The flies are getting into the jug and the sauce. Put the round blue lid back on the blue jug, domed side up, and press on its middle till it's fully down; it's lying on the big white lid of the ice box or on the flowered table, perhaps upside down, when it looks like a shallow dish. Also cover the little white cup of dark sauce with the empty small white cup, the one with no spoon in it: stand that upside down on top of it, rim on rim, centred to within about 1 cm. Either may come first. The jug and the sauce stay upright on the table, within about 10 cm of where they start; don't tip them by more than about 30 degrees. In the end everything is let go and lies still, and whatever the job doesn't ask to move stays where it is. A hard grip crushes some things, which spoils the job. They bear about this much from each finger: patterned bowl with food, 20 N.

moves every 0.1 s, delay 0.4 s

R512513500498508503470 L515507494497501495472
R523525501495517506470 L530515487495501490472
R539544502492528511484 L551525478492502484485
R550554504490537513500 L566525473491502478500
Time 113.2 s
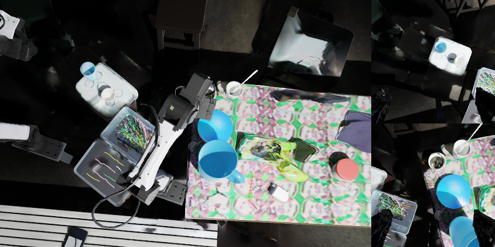C572 R508736342516588546595500467094 L359736392515588546595501468095

R558559504489542514500 L574522471492500473500
R559559504489544513500 L576521473492498470500
R559558503490545512500 L578521474491498469500
R558559501489546512500 L579519475490497468500
R556556500489546512500 L581517477490498467500
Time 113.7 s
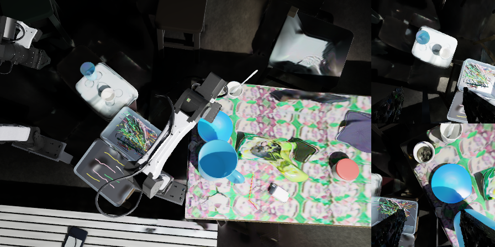C572 R518750342514594532583507445065 L373747385526591533593487465067

R556552502489545511500 L582515477490498467500
R548540502491539508500 L583513478490498466500
R538532499492533506500 L585510478490498465500
R521516496494522503500 L586508479490498464500
R508505494496513502500 L588508480489498464500
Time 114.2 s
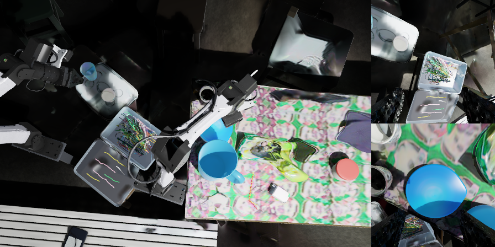C572 R540776343505600509541506409065 L401764371551585517584456469067

R501499493496507501500 L589508480489499464500
R500498493496505501500 L589505480489499464500
R499499493496504501500 L589500479489500462500
R499499493496503502500 L589496479490500460500
R498501492496502502500 L587495478490500460500
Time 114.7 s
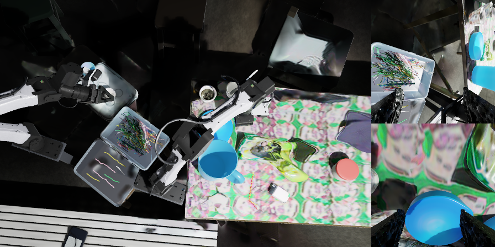C572 R552787345501600503511503401065 L428780358573568504567429480067

R497502493497501502500 L585493478491500459500
R497503494497501502500 L582491485493499460500
R497503496 L583485493496498460500
R498503498 L571477500500497463500
L556478502501497469500
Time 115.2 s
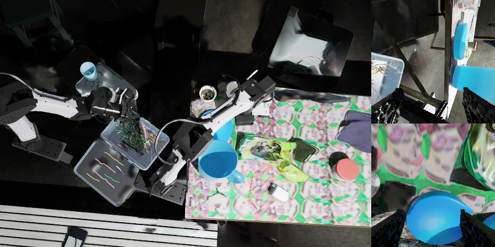C572 R553785344502600502508502400065 L458799346588546492546411495067

L533474503502497477500
L519474503502498483500
L509475502502498488500
L508479501501499490500
L508483500501499492500
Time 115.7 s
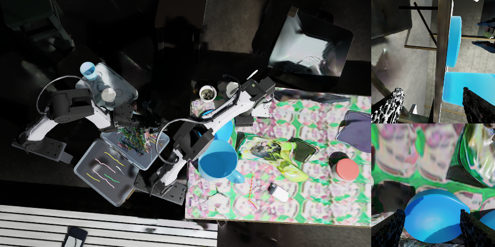C572 R552786343500600500507500400065 L482809341598519490519402502067

L507485500501500493500
L506488500501500494500
L503494499501500496500
hold
hold
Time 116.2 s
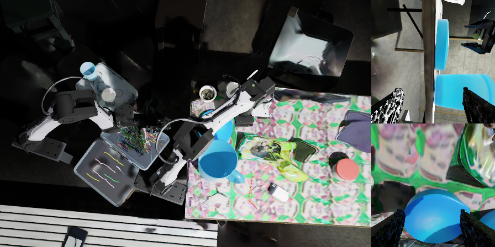C572 R552786343500600500507500400065 L485805342599511492511401502067

hold
hold
hold
R502513497
R504527495
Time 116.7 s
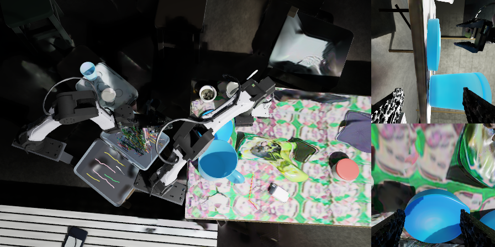C572 R552786343500600500507500400065 L486803342599506492506400501067

R505540494
R508544498
R510541504503498497500
R510539507504498496500
R502526507504498496500
R493513506504498496500
R485503506504498497500
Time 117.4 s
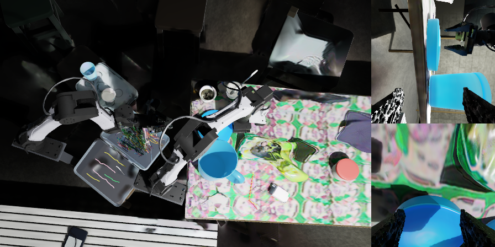C572 R551797339497600497505497400065 L486803342599506492506400501067

R479496505504498496500
R474489507505498496500
R470489507504498497500
R472489507504499496500
R472490506504500496500
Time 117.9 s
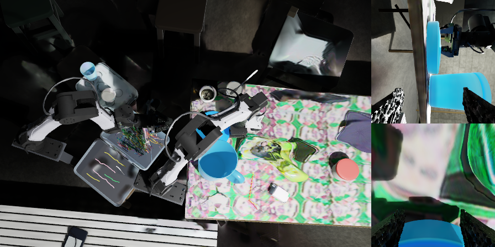C572 R549808338496600496506496400065 L486803342599506492506400501067

R473491505504501497500
R475491505504501497500
R483492505504501498500
R491492506505501497500
R502483507505500497500
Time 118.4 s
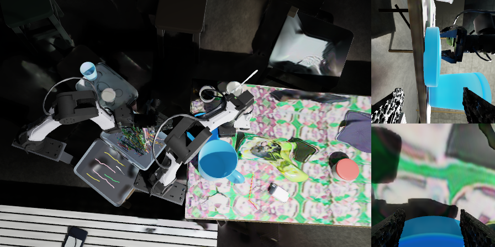C572 R538807338498600496508497400065 L486803342599506492506400501067

R507476508505500497500
R508461508505500497500
R507449508504499498500
R502444503503499499500
R498443498
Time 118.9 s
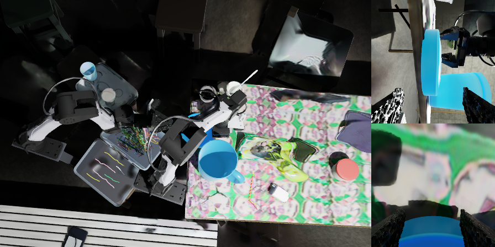C572 R533807337498600496507496400065 L486803342599506492506400501067

R494458495
R493472494
R493483494
R495486496
R497486499503499499500
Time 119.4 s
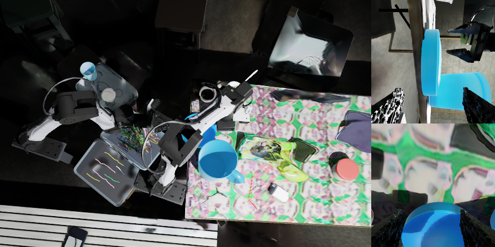C572 R537793341500600499506499400065 L486803342599506492506400501067

R498486500503499498500
R499487501503499498500
R499491501
R499496501
hold
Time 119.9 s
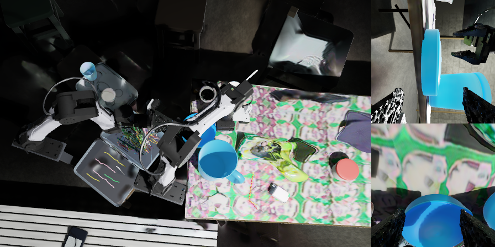C572 R535790340499600497506498400065 L486803342599506492506400501067

hold
hold
hold
hold
hold
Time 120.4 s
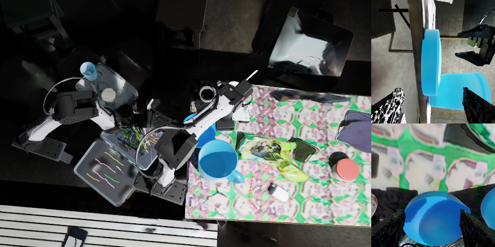C572 R535787339500600499507499400065 L486803342599506492506400501067

R501484504503500498460 L506502497500502501500
R501467506505500496460 L512504494500505501500
R501444508508499493475 L517505492500506501500
R499430507509499491495 L517509490500507502500
R494425496507495489500 L516511487499507503500
R490427486504492488500 L517511486499506503500
R485437468498484485500 L518509485499505503500
R485444455493479480500 L518508485499505503500
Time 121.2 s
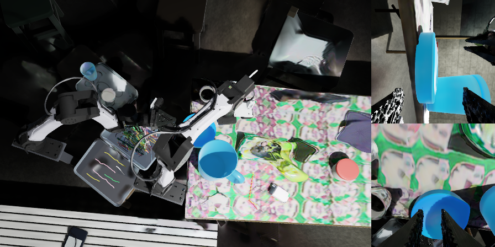C572 R537776342507600506507506400023 L490801343600504491504400500067

R485452441488474476500 L512508488499504503500
R488455435485472473500 L505509491499503503500
R490460433483471472500 L500510493499503503500
R494465432481471472500 L499509493499503503500
R496468437480471473500 L499508493499503503500
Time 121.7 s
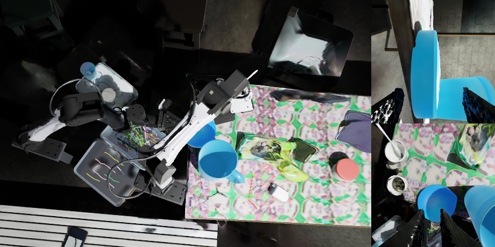C572 R532746334525595518524512404021 L498802341599504488504400500067

R497468442480471474500 L500506493500503502500
R499474455482473478500 L500505493
R501478468485475482500 L500504494
R505486489490479489500 L500502495
R507492503494483493500 L500499497
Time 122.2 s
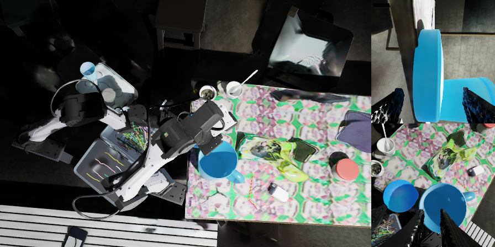C572 R524725307552583520554486417021 L499803340599506487506400500067

R509496512498487497500 L500498499
R510498511500493498500 L500498500
R511498509501496498500 L500498501
R512498507 L500498501
R512498506 L500498501
